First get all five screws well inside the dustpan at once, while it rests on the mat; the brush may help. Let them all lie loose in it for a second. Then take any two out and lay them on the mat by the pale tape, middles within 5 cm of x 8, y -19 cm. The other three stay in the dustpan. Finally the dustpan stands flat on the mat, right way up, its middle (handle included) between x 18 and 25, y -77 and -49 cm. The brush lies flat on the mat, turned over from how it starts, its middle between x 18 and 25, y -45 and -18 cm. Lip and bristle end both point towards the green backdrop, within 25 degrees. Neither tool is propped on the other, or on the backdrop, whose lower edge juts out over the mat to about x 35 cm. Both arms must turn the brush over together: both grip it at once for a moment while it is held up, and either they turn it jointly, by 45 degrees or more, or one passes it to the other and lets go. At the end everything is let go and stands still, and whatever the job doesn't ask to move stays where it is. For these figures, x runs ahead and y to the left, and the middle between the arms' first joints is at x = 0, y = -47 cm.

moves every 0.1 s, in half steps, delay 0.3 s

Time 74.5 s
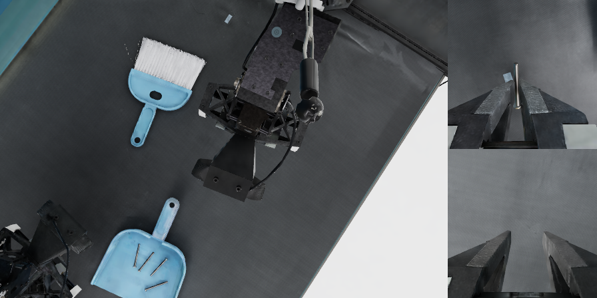C584 R509658278500600499407500537025 L425677223501600504572502431002

L496512483
L496512483
L496510483
L497508488
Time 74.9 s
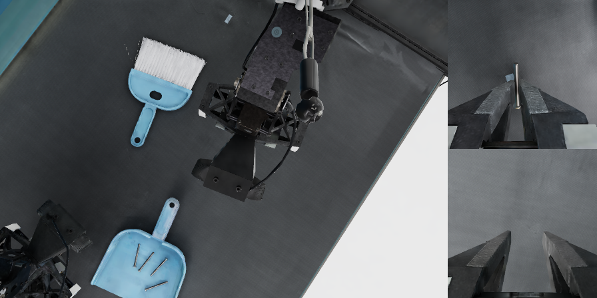C584 R509658278500600499407500537025 L424678223501600504572502431002

L497506492
L498502497
hold
hold
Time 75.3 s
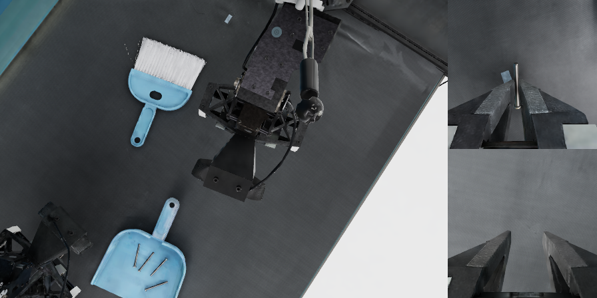C584 R509658278500600499407500537025 L424679221501600502572501431002

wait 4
L500500500500500500514
L500500500500500500513
L500500500500500500509
hold
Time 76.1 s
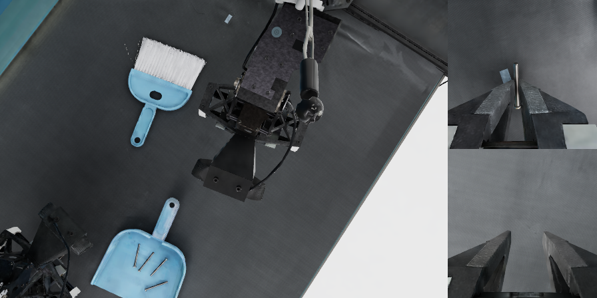C584 R509658278500600499407500537025 L423679221500600501572501431003

hold
hold
L517482496500508500500
L532464493500518500500
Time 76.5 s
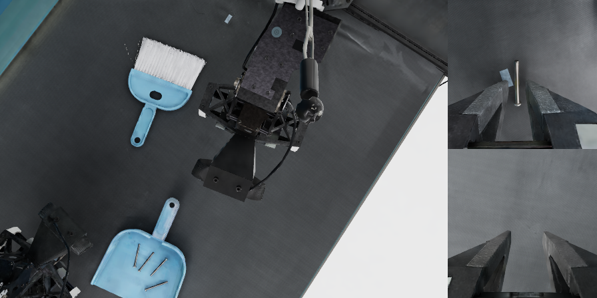C584 R509658278500600499407500537025 L423679221500600501572501431013

L556456491502524499500
L573456494504524499500
L571462498504520499500
L577468496503518498500
L580472494503516498500
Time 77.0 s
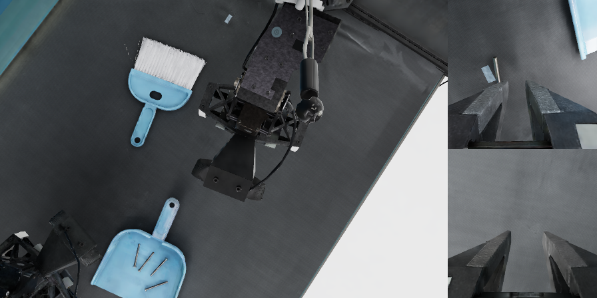C584 R509658278500600499407500537025 L428675218500600499565499424013

L582476492503516498500
L585482490503518498505
L585488490502516499505
L584490491502516499500
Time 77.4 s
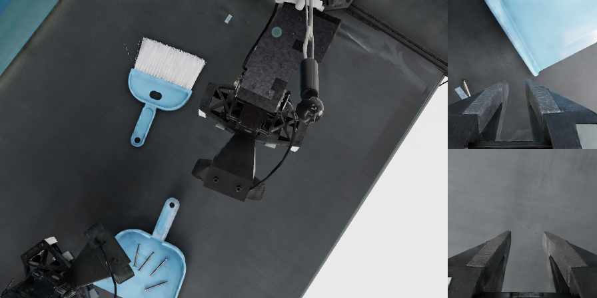C584 R509658278500600499407500537025 L440671215499600499557500418013

L581496491502516499500
L573500494503516498500
L566502494503514498500
L557502495503512498500
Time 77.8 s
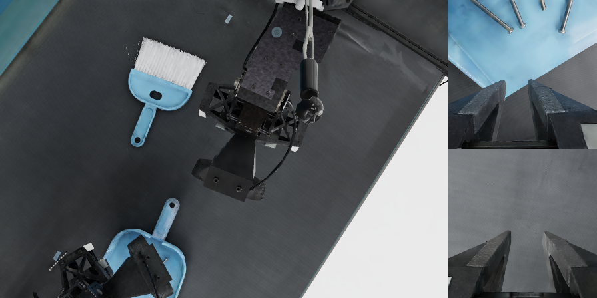C584 R509658278500600499407500537025 L453670213499600499549500413018

L542498498503508498500
L536500502502506496500
L531504503502508496500
L528506502502508496500
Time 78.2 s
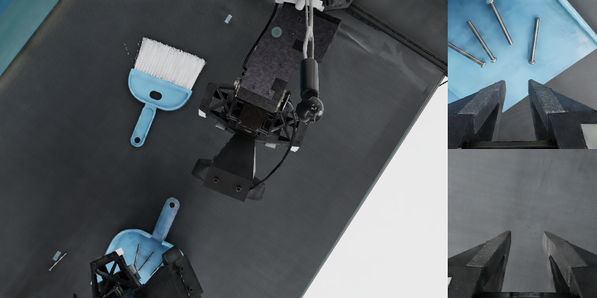C584 R509658278500600499407500537025 L462672210498600499542500409018

L530504501502508496500
L527504501502508496500
L528504502502508496500
L528504502502508496500
